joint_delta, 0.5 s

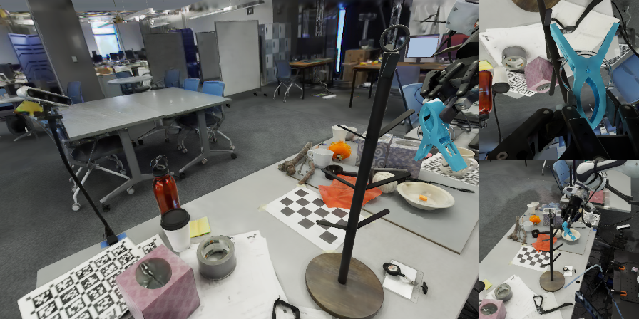R joints 11 -2 -32 -123 48 109 -98, 534 -30 411, 20 69 -70, -85 47 22, 33. Camera 445 470 541, 71 -56 -44, -64 -76 -7

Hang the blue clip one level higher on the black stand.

R496572501624474408501467
